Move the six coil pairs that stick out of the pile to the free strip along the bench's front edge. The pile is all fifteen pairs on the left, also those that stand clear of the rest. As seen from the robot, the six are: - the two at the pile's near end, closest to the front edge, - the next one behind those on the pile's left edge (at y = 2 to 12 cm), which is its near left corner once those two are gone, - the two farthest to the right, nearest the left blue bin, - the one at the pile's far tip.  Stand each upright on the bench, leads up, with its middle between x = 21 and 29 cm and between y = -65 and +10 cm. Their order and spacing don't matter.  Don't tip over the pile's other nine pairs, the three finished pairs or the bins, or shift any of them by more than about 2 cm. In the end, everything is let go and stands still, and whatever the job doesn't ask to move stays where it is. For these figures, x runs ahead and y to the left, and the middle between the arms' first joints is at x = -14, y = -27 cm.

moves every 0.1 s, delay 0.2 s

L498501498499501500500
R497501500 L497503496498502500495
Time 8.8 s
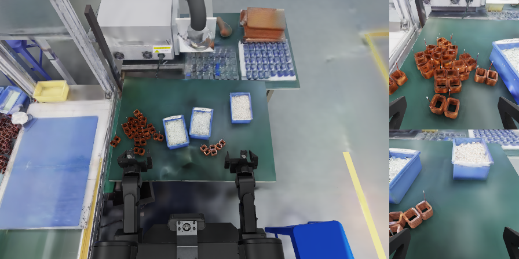C564 R550772357498539592600497503099e564780240 L433767357497536593600501503099e424780240

R497501500 L489505490493506501472
R497501500 L482507485488510503474
R497501500 L470507482485512506489
R497501500 L471509480482515505500
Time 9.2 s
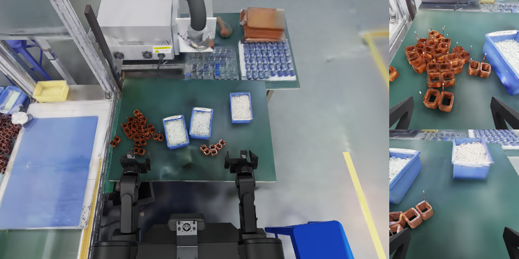C564 R550772357498539592600497503099e564780240 L433770355506543590600499494076e419778240

L472516483483515506500
L475522487484513506500
L483525492488506503500
L490519498495501502500
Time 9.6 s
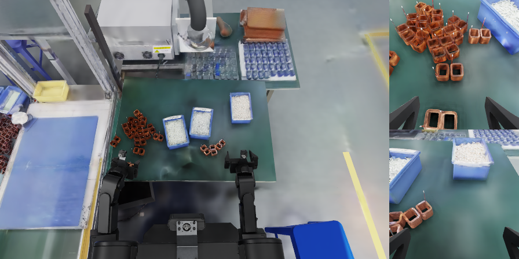C564 R550772357498539592600497503099e564780240 L425774347522563574596500472071e400771239

L498510499
L499507498
L501505498
L500505498
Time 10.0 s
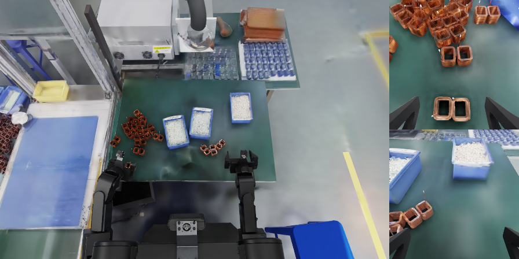C564 R550772357498539592600497503099e564780240 L421779346522569569595501469071e395768239

L501505498
L500505498
L500503499
L500502499
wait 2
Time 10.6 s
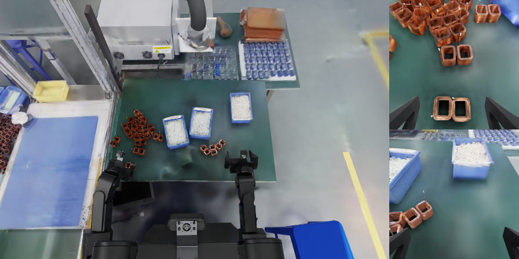C564 R550772357498539592600497503099e564780240 L421779346522569569595500469071e395768239

L500503499
L500505499500501500500
L499510498500502500500
L498513498499502500500
L496518497
L496518498499501500500
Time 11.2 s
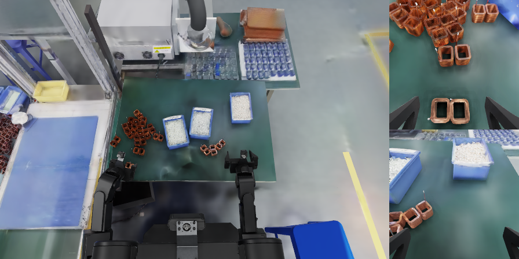C564 R550772357498539592600497503099e564780240 L422781346524568569594500467071e395768239

L496522497
L496524498
L497518498
L499512499
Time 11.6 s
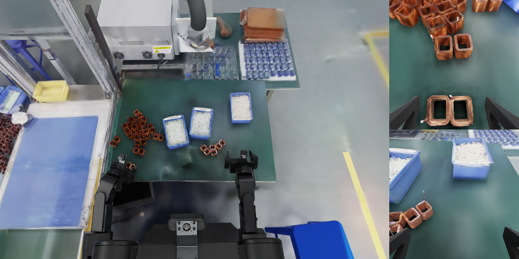C564 R550772357498539592600497503099e564780240 L421788346525568569594500465071e395768237

L500505500500500501489
L500503500500500500489
L500501500500500500494
hold
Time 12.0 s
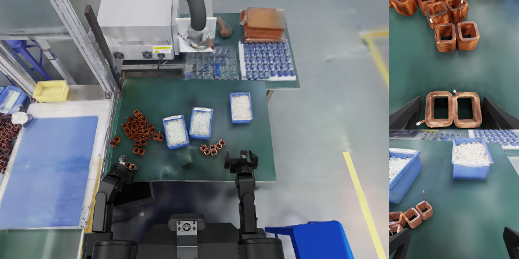C564 R550772357498539592600497503099e564780240 L421792346524569568594501466063e395768237

hold
hold
L500500499500500500477
L500500500500500500477
L500500499500500500487
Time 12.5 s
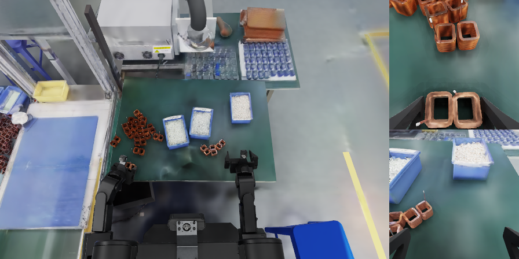C564 R550772357498539592600497503099e564780240 L421792346525569568594501465055e395768237

L500500500500500500487
L500500500500500500487
L502498499
L504496499
L514487498
L522480496
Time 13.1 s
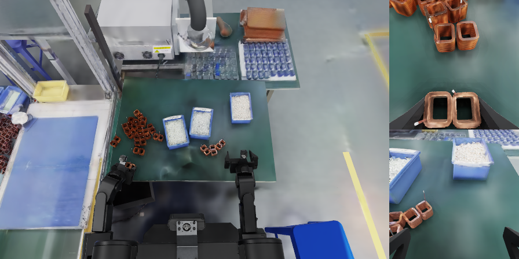C564 R550772357498539592600497503099e564780240 L421792346524569568594501466050e396768237

L544472495502509498490
L557468495503516498490
L556478496504523499490
L552485500505527498490
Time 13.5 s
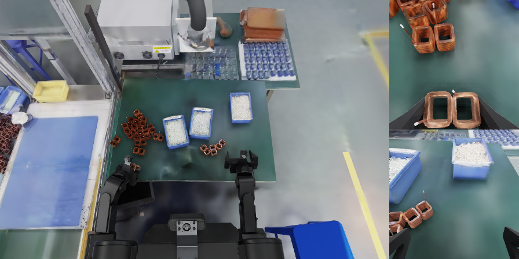C564 R550772357498539592600497503099e564780240 L430789343527573563592500460050e397769238

L533502500503521500490
L515514503502514501490
L503518502499506502490
L498514504
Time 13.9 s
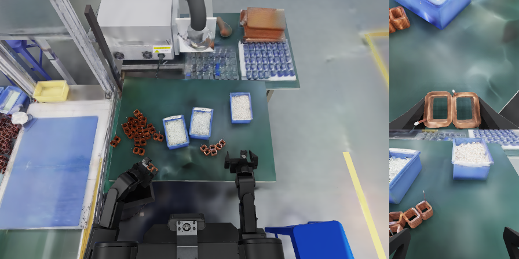C564 R550772357498539592600497503099e564780240 L450786340550568554574499432050e396768244

L498504505
L498501504
L499498504
L499498503
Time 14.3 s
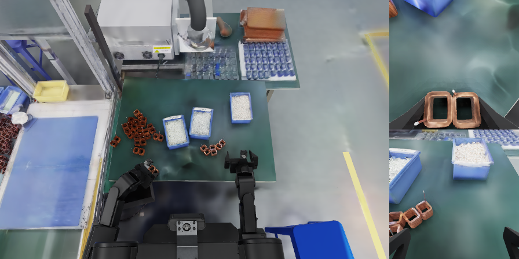C564 R550772357498539592600497503099e564780240 L450792340550570551572499430050e395768245

L499498503
L499498503
L499498503
L499498503
L499498502
L500498501
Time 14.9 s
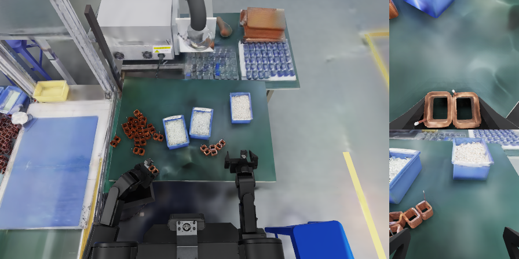C564 R550772357498539592600497503099e564780240 L450792341550570551572500430050e395768246

hold
hold
L500499500501500500521
L500499500501500500521
L500500499500500500516
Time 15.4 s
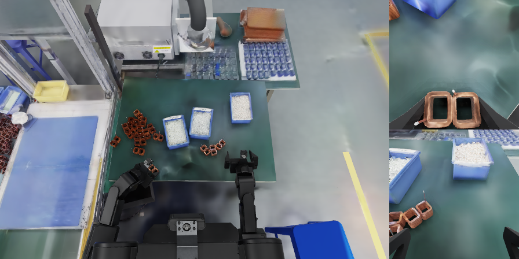C564 R550772357498539592600497503099e564780240 L450792341550570552572500430052e395768246

hold
hold
hold
hold
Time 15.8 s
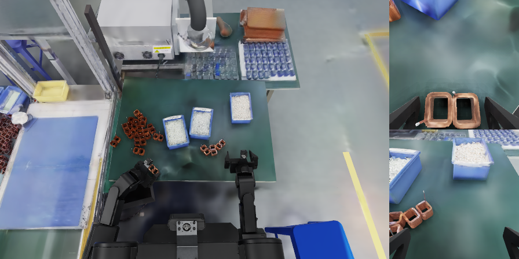C564 R550772357498539592600497503099e564780240 L450792341550569552572500430069e395768246

L499498499
L500495499
L498485499
L497474499
L486461508502497499500
L476452517502493499500
L470457531502483498508
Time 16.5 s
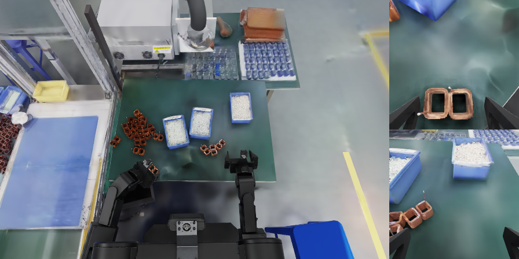C564 R550772357498539592600497503099e564780240 L449787340550571550572497431069e394767246

L471466538501477496508
L478483541500475495500
L484494545500475493500
L490511537498481493500
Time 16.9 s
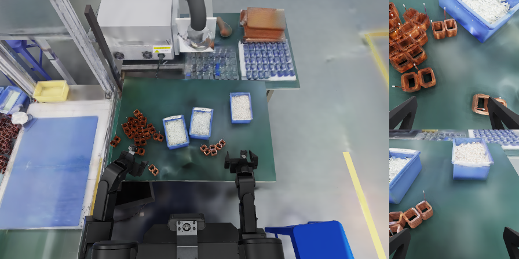C564 R550772357498539592600497503099e564780240 L435773352536570561588497452076e394766252

L490525529498486495500
L496525514497493497500
L502520504497498497500
L504508502
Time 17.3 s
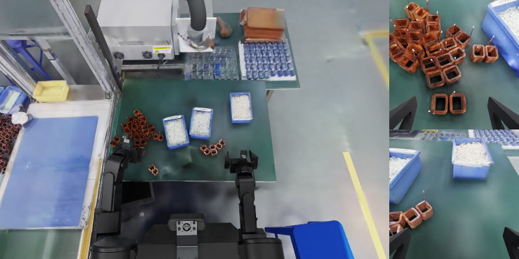C564 R550772357498539592600497503099e564780240 L429776365524568569596492475077e401770259

L504506500
L505504500
L505504500
L505504500
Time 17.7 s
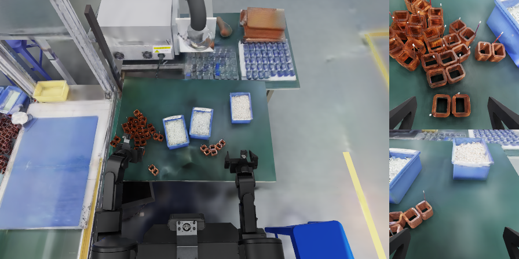C564 R550772357498539592600497503099e564780240 L428778366523569569597491476077e402770259

L505504500
L504503500
L502502500
hold
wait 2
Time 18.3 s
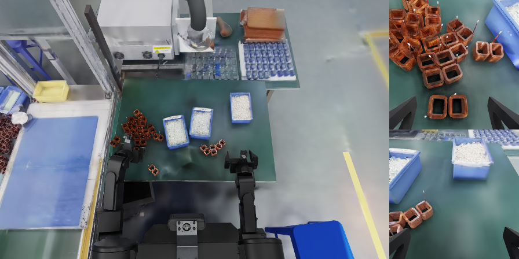C564 R550772357498539592600497503099e564780240 L429779366524569568597490476077e403771260

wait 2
L499504500
L498508500
L498515500
L498522499
L499523497
L501520496
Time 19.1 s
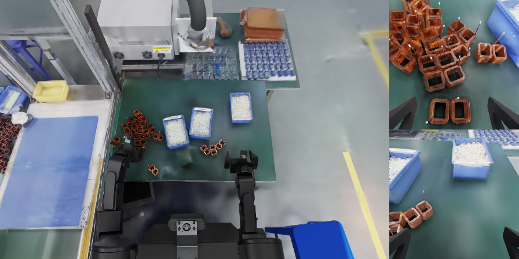C564 R550772357498539592600497503099e564780240 L429781367524567570597490476077e403771259

L501515497
L502514497
L502514497
L503512498
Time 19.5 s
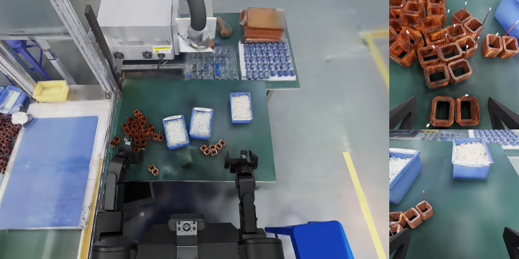C564 R550772357498539592600497503099e564780240 L428787367524568570597490477077e404771258

L503508498499501500488
L502505498499501500488
L502503498499501501493
L502503498
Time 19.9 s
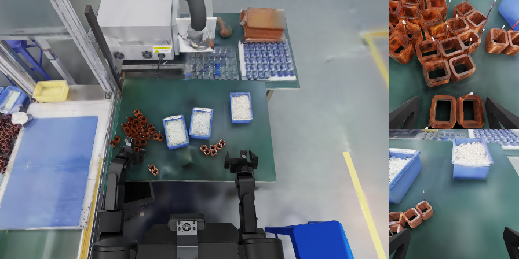C564 R550772357498539592600497503099e564780240 L428790367524568569597490477068e404771258

L502502498
L502502498
L501501499499501500475
L500501499500500500475
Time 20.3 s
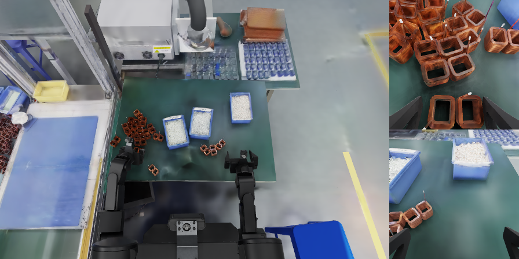C564 R550772357498539592600497503099e564780240 L428790367524568569597490476064e404771258

L499501500500500500486
L499501499499500500486
L499501499500500500486
L499499498
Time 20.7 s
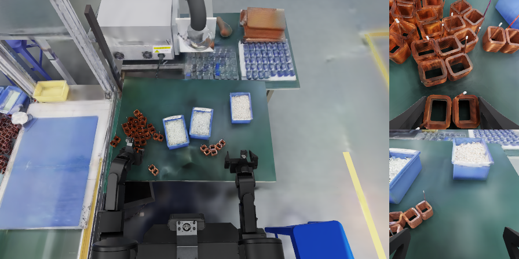C564 R550772357498539592600497503099e564780240 L429790367524568569597490476054e404772257

L499498496
L500490489
L501485481
L503478471501505501490
L501470466503510501490
L496472469506517503490
L494480473506523504490
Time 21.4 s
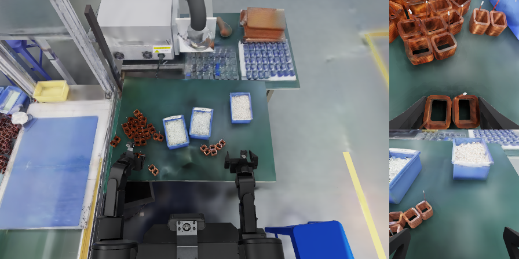C564 R550772357498539592600497503099e564780240 L432789357529571564595487472054e402771251

L493493476504523505490
L493501478503522505490
L496510483501517503490
L495518489500513503490
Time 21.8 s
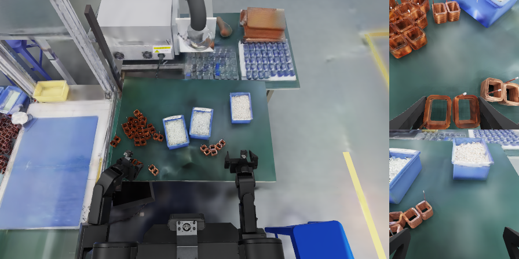C564 R550772357498539592600497503099e564780240 L432783346546568557581493442054e390764245

L496515496499506501490
L494512500
L496504502
L498501502
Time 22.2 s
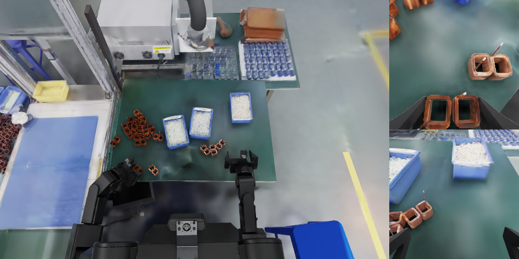C564 R550772357498539592600497503099e564780240 L432789341553569549571494430054e384760244

hold
hold
hold
hold
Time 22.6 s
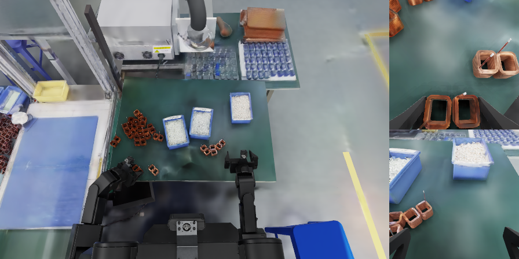C564 R550772357498539592600497503099e564780240 L431790341553569549572494431054e384760244

L499499501501501500520
L499500501501501500520
L498500501500500501516
hold
hold
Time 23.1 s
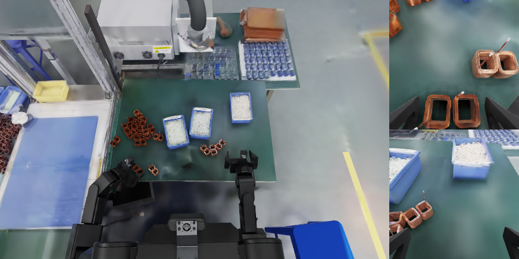C564 R550772357498539592600497503099e564780240 L431790341553569549571495430071e384760244

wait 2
L499496499
L500493499
L497483499
L496474499
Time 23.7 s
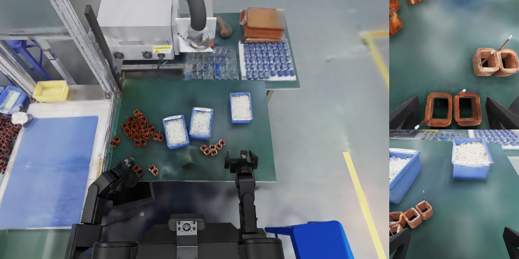C564 R550772357498539592600497503099e564780240 L431790341553570549571495430072e384759244

L486463510502499501500
L476456521502498502500
L466458539501495505491
L461467548499492506491
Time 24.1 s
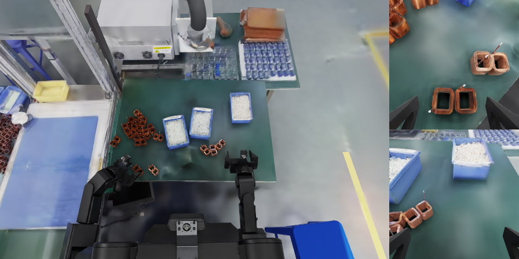C564 R550772357498539592600497503099e564780240 L428782342553571547572492431072e380756246

L463482554497490505483
L465494554495490505488
L466505554495490505494
L469510554495490504500
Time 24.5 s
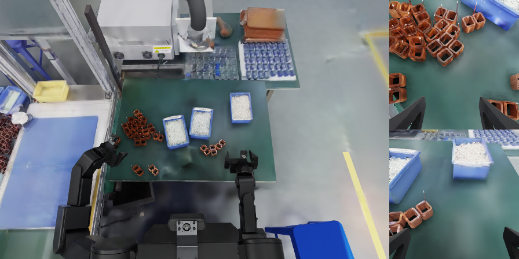C564 R550772357498539592600497503099e564780240 L413769360541576551579499438055e376749261

L478524542495492501500
L488533534496495500500
L496532516495497499500
L503525505496498498500
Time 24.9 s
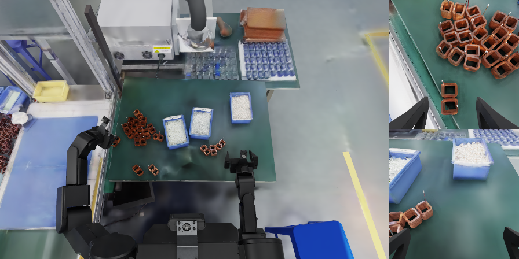C564 R550772357498539592600497503099e564780240 L399772379528580553586504448051e378743277

L507510502
L509506501
L510504501
L510504501
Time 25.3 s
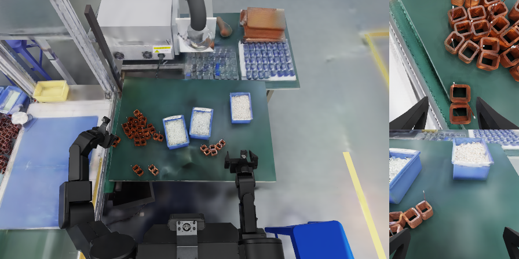C564 R550772357498539592600497503099e564780240 L396779381526582551587502451051e379743280

L510504501
L510504501
L507503501
L502502500
hold
